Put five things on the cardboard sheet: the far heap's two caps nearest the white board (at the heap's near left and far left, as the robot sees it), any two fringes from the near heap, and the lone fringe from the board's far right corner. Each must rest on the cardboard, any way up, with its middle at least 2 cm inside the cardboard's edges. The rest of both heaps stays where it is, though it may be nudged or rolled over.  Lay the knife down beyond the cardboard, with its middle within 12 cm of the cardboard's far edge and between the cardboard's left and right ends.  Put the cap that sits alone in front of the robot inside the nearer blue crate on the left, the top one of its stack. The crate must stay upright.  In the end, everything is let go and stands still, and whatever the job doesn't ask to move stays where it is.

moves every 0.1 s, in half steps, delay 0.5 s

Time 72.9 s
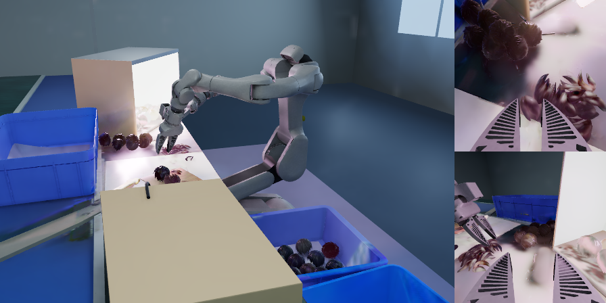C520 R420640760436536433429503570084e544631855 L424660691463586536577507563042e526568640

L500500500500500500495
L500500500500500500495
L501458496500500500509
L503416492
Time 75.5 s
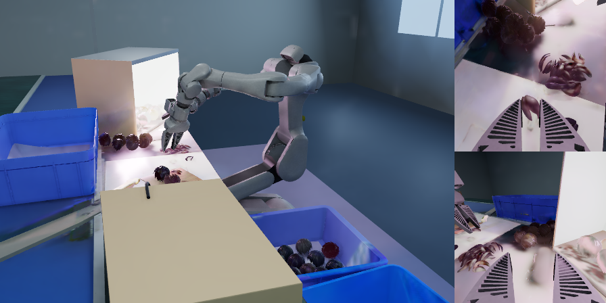C520 R420640760436536433429503570084e544631855 L433650671464586536577506563035e539564629

L524498440
L528496429
L516496450
L516496450
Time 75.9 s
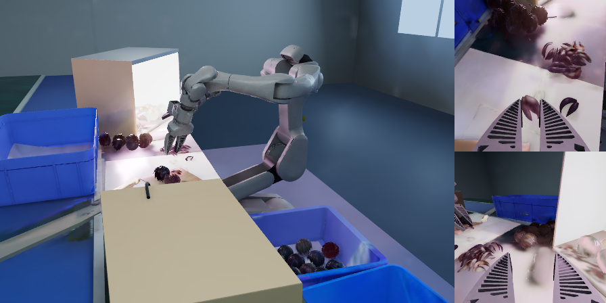C520 R420640760436536433429503570084e544631855 L438650661464586536577506563035e545565625

L524498440
L528498429
L518498451
L518498451
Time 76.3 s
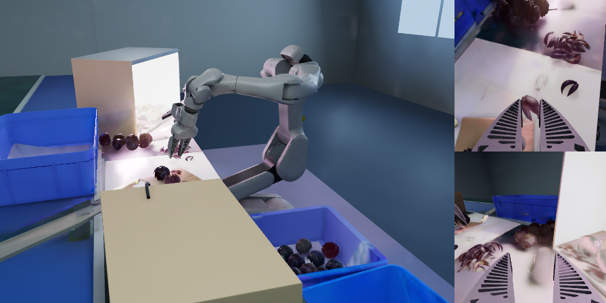C520 R420640760436536433429503570084e544631855 L443649649464586536577506563035e551565622

L524498440e521488495
L526498433e521488495
L512486453
L510506465
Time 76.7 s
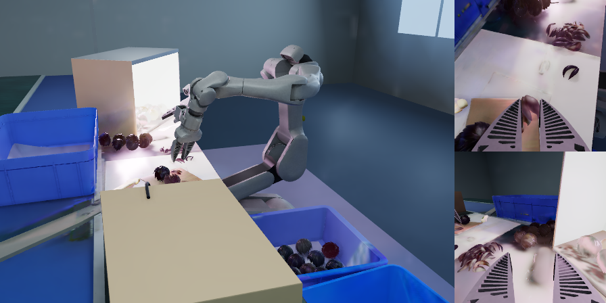C520 R420640760436536433429503570084e544631855 L447649639464586536578506563035e555565620

L511522470
L511526474
L509522480
L508518484
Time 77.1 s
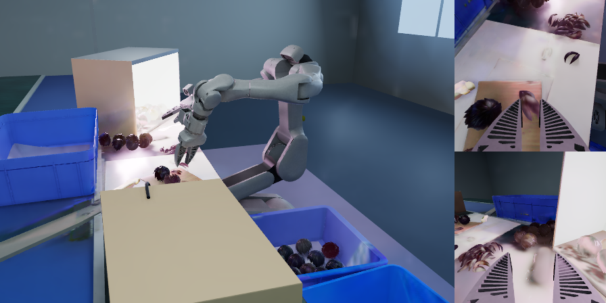C520 R420640760436536433429503570084e544631855 L452649627464586536577506563035e559564619

L507516486e499490502
L505512487e499486504
L491490488
L496498494
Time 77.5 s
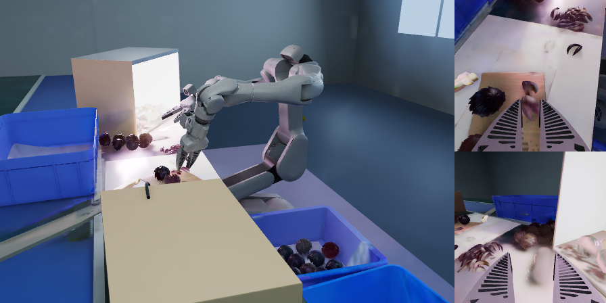C520 R420640760436536433429503570084e544631855 L454652622463586536577507563035e560565619

L499506496
L500506494
L501506492
L501504496499500502514
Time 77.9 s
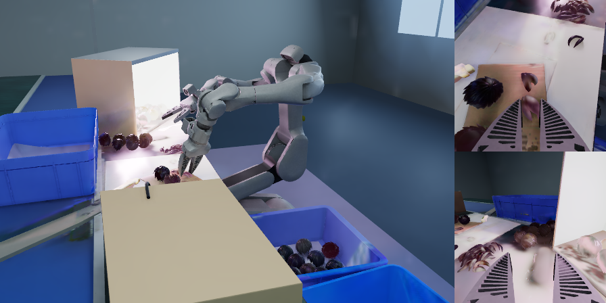C520 R420640760436536433429503570084e544631855 L456656619464586535577506563035e560564619

L500504500500500500514e499490502
L500502500500500500509e497490503
L494494500
L496496501
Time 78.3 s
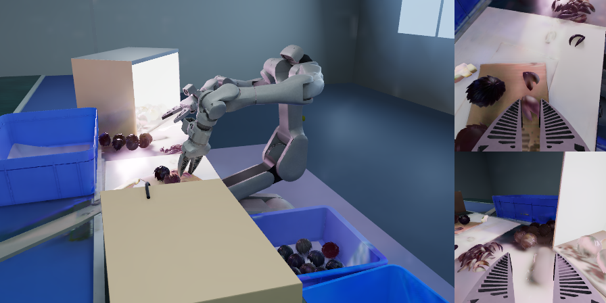C520 R420640760436536433429503570084e544631855 L456656618463586535577507563035e560564619

hold
hold
hold
hold
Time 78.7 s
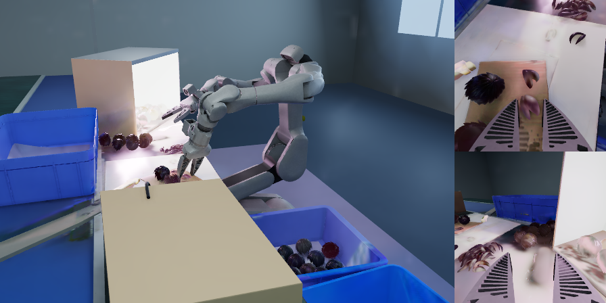C520 R420640760436536433429503570084e544631855 L456657617464586535577507563047e560563619

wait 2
L499460508
L498420516500504500500
L492436540500508500518
L487474559500512500518
L490494569501514498510
L489496572501514498500
L490498575501514498500
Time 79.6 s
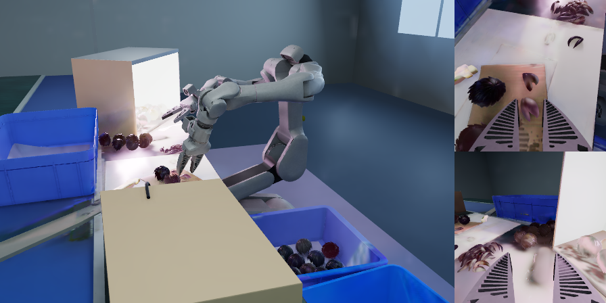C520 R420640760436536433429503570084e544631855 L456655618464586536577507563048e560562619

L489498572501514498500
L489500572500512500500
L490500575500512500500
L491502573501514498500e470482519
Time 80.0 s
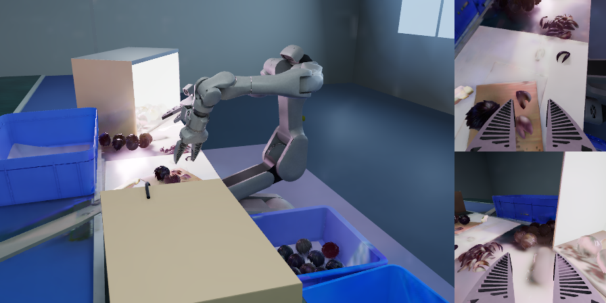C520 R420640760436536433429503570084e544631855 L454646630467586539583506556065e558559621

L488502574501514498500e464482523
L482490572498514499500
L488496574499514497500
L490500575501514498500
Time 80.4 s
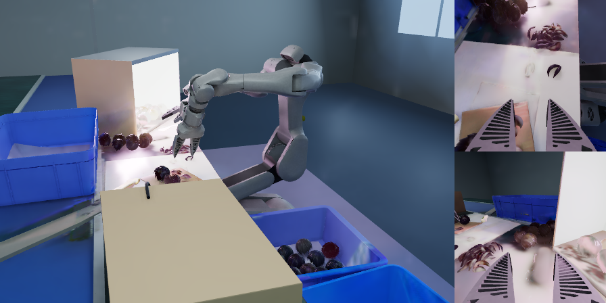C520 R420640760436536433429503570084e544631855 L452646643471586542587506549065e555558622

L491502573501514498500
L491504573501514498500
L490504575501514498500
L490504575501514498500
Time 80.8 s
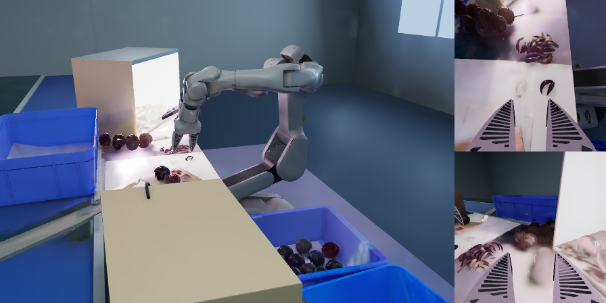C520 R420640760436536433429503570084e544631855 L449646659477586545592504539065e548555626

L490502575501514498500
L492502576501516498500e460488539
L494504576501516498500e461488543
L486498574500514500500
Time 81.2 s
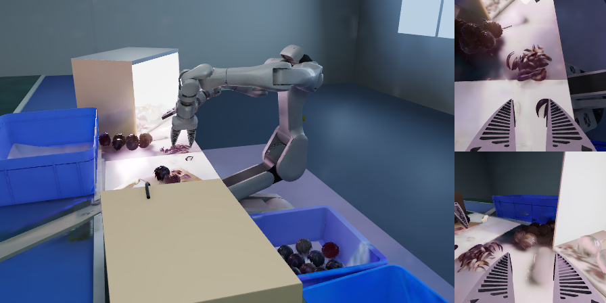C520 R420640760436536433429503570084e544631855 L447646674482586547595503530065e541554631

L488500574500514500500
L492502576501514498500
L494502570501514498500
L498502548501510498500
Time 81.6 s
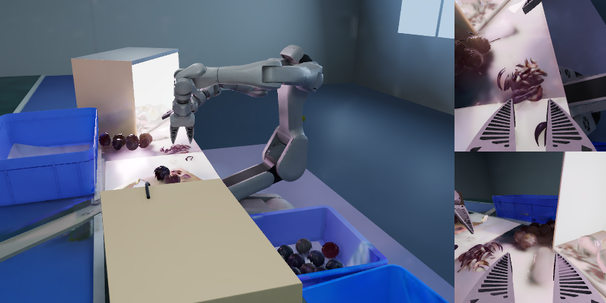C520 R420640760436536433429503570084e544631855 L445647688488586549598501520065e533554638

L499504538501508498500
L497502537500506500500e481490536
L498502535498506499500e482488538
L492494529497506501500
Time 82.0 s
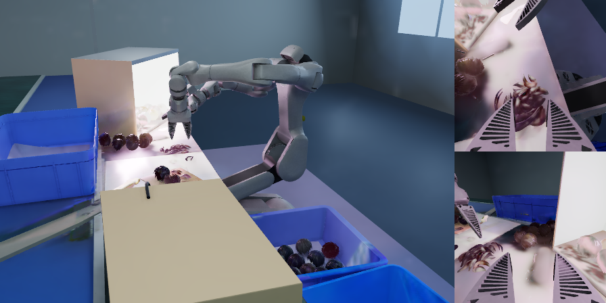C520 R420640760436536433429503570084e544631855 L442647702493586550599502511065e526553646

L496498524500506500500
L500500519
L501502515501504498500
L500502513e492492523
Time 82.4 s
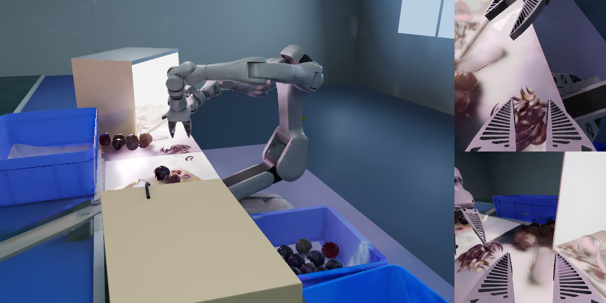C520 R420640760436536433429503570084e544631855 L441648710496586551600500506065e522553652

L500502513e494488523
L495494513
L496496511499504502500
L497500508
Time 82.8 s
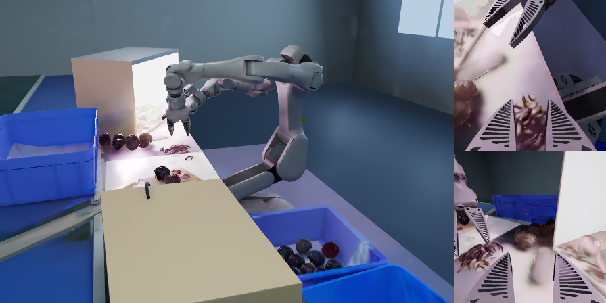C520 R420640760436536433429503570084e544631855 L440647714498586551600501503065e520553657

hold
L503504499
hold
hold
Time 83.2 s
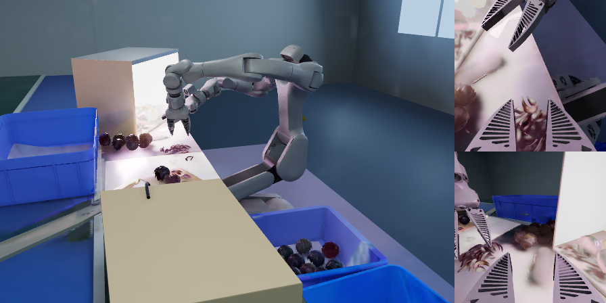C520 R420640760436536433429503570084e544631855 L440647717499586551600500502065e519552660

hold
hold
hold
hold
L500526506500500500495
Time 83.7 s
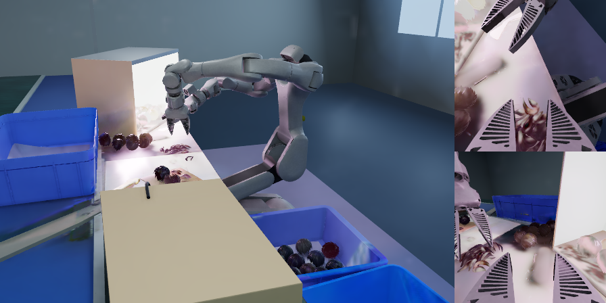C520 R420640760436536433429503570084e544631855 L439647718499586551600501501065e518552661

L502554511500502500495
L503558510500502500495
L504546508501500498495
L501536504500500500495
L499534502500500500495
L500520500500500500495
L500508500498500499495
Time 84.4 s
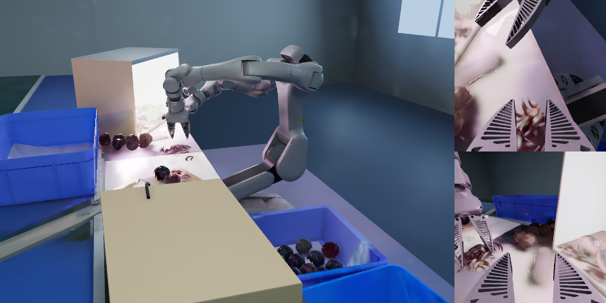C520 R420640760436536433429503570084e544631855 L440653718499586551600501500060e517555661

L498502499500500500495e499494508
L498502499500500500495
L498500499499500502495
L498500499500500500495
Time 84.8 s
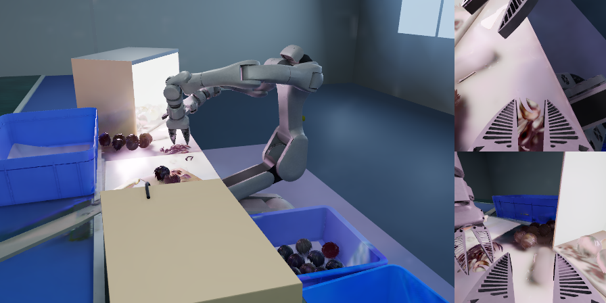C520 R420640760436536433429503570084e544631855 L440660719500586551600500500052e516558661

L498500499498498499495
L499500502500500500495
L499500502500500500495
L500500500500500500495
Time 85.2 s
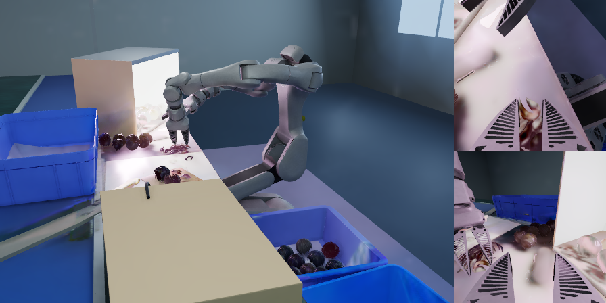C520 R420640760436536433429503570084e544631855 L440661719500586551600500500044e516558662

L500500500500500500495
L500500500500500500495
L500454500500500500509
L500408500
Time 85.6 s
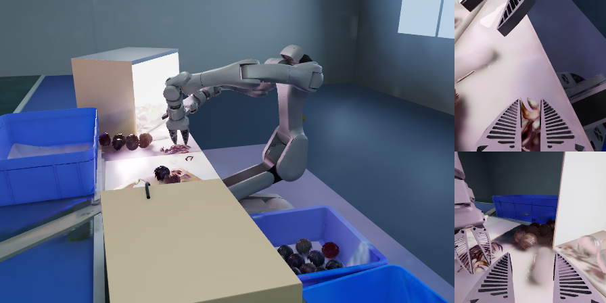C520 R420640760436536433429503570084e544631855 L440661719500586551600500500037e516558662

L496428499
L497474497
L501496498
hold
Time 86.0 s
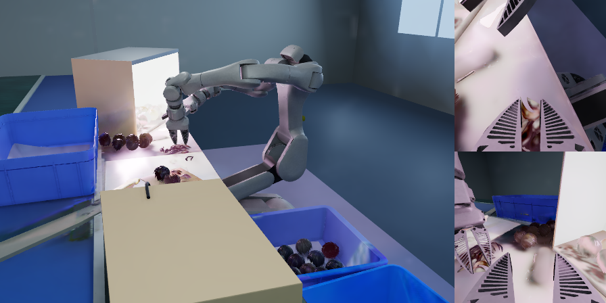C520 R420640760436536433429503570084e544631855 L440661719500586551600500500037e516558663

hold
L505498470500490500500
L511498440500480500500
L513498424500476500500
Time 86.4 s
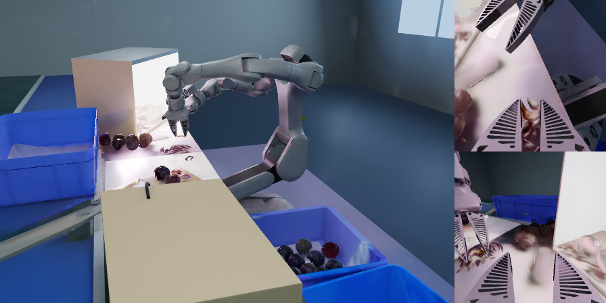C520 R420640760436536433429503570084e544631855 L440650719500586551600500500037e518552662

L508496450500484500500
L508496450500484500500
L510498438500480500500
L510498425500476500500
L506496447499484502500
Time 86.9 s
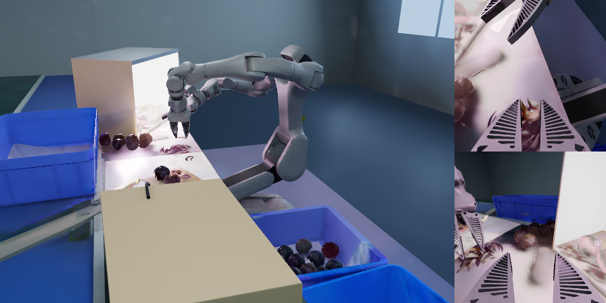C520 R420640760436536433429503570084e544631855 L442650712496586550600500508037e521550656

L509496446499484502500
L510498436500480500500
L512498426500476500500
L508496448500482500500
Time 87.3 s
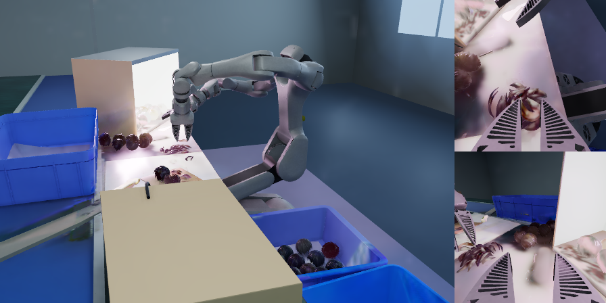C520 R420640760436536433429503570084e544631855 L445650701490586549598500521037e528547647

L508496448500482500500
L510498436499480502500e545510459
L512498426499478502500e552514455
L511504445500482500500
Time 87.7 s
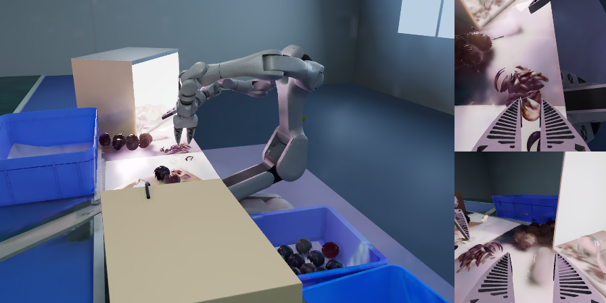C520 R420640760436536433429503570084e544631855 L447650689483586547594500534037e536546639

L509502446500482500500
L510498436500480500500
L512498426500476500500
L508498448502484501500
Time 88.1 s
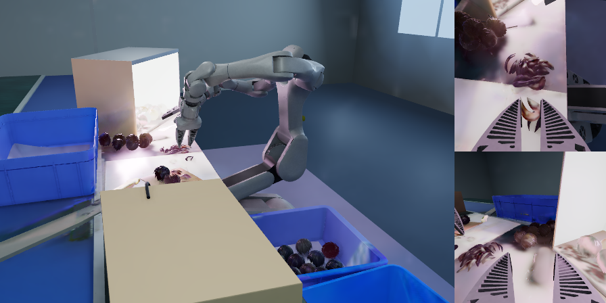C520 R420640760436536433429503570084e544631855 L449649679477586545589500545037e543546633

L510498448502484501500
L513500435499480502500
L514498426499476502500
L508498448500484500500e530518483
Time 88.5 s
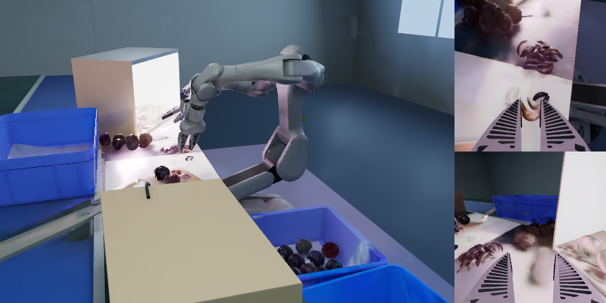C520 R420640760436536433429503570084e544631855 L452650667472586541582500557037e550547628

L508498448500484500500e527520484
L517510434501478498500
L517506423500476500500
L510500448500484500500
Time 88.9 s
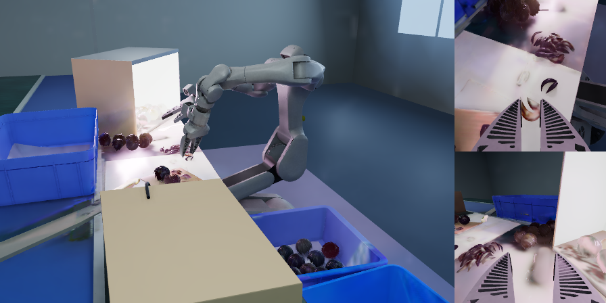C520 R420640760436536433429503570084e544631855 L455650655466586538574500567037e557549624

L510498448500484500500
L511498434500478500500
L514500424500476500500
L511500446500484500500
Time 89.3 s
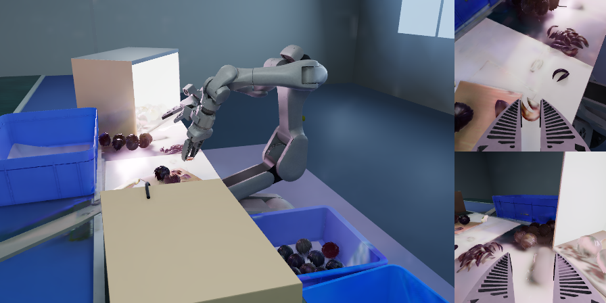C520 R420640760436536433429503570084e544631855 L457649642460586532563500578037e565552621

L509500446500482500500
L511500434498478499500
L513500428498478499500
L508498448499484502500e517514493
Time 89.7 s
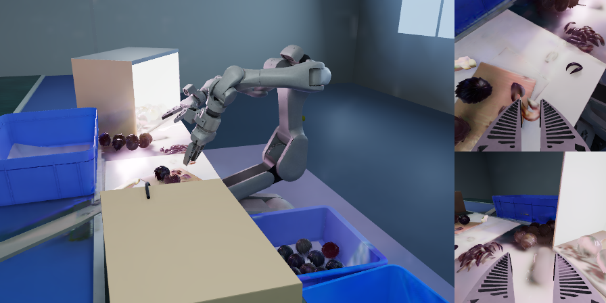C520 R420640760436536433429503570084e544631855 L460649631457586526552500586037e570553619

L506512460499490502500e513518494
L512534466501494498500
L509530469
L504522476500496500500
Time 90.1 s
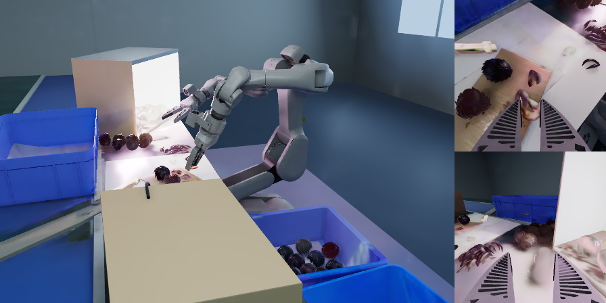C520 R420640760436536433429503570084e544631855 L463650619454587520540500592037e573554618

L503518480
L503514486
L502512488
L502510488498498499500
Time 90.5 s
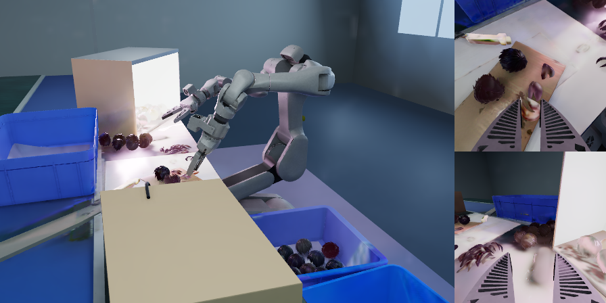C520 R420640760436536433429503570084e544631855 L464651612452586517533500594037e575556618

L502510488
L503510491
L503510491
L502508490
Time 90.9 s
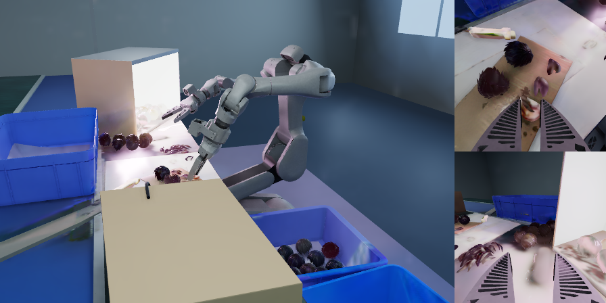C520 R420640760436536433429503570084e544631855 L464655608452586517532499595037e575558617

L501506492500498500514
L501504496500498500514
L501502498500500500508
hold
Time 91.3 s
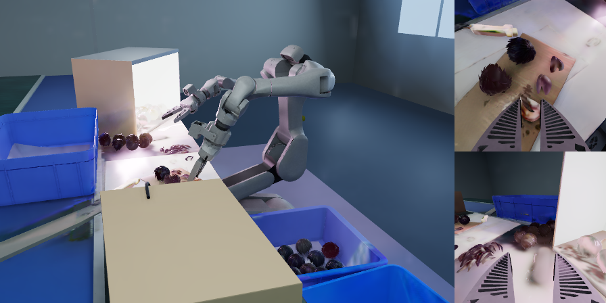C520 R420640760436536433429503570084e544631855 L465656607452586516531500595037e575558617

hold
hold
hold
hold
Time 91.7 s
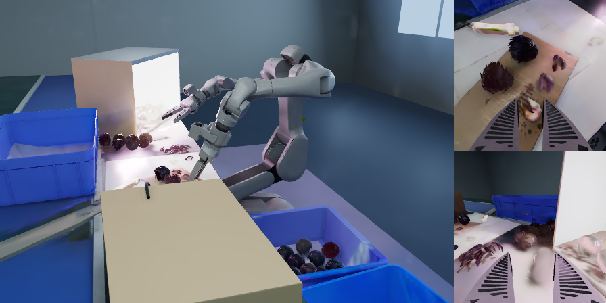C520 R420640760436536433429503570084e544631855 L465657606452586516530500595049e575558617

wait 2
L503456499
L503410499499500502500
L507382492502498511500
L519382490505500517500
L515430488503498510500
L502474494
L500494500
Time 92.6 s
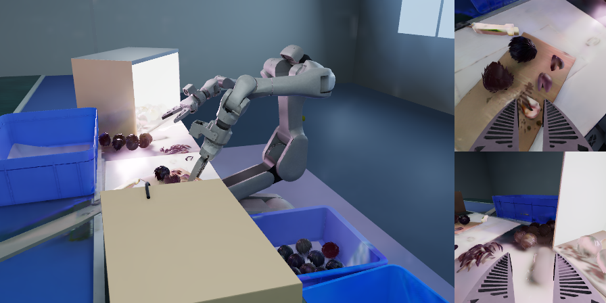C520 R420640760436536433429503570084e544631855 L466652606452586516531499595049e576557617

L500496500
hold
hold
hold
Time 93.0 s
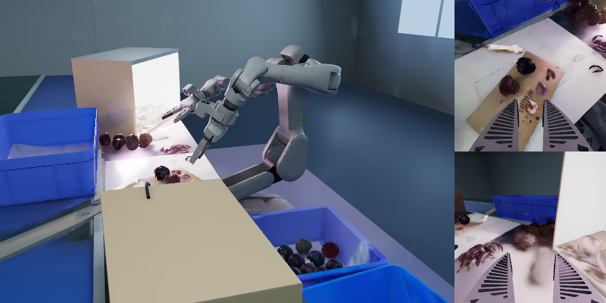C520 R420640760436536433429503570084e544631855 L468635604446583517530500595049e584555618

hold
hold
hold
hold
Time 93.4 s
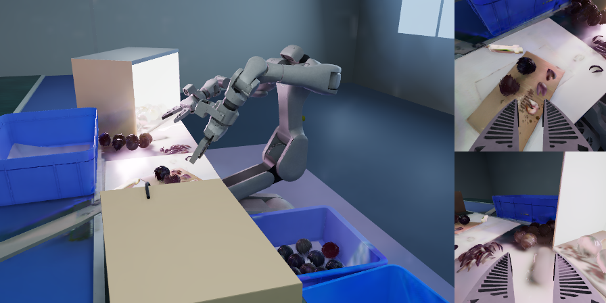C520 R420640760436536433429503570084e544631855 L468635604446583517530500595049e584555618

hold
hold
hold
hold
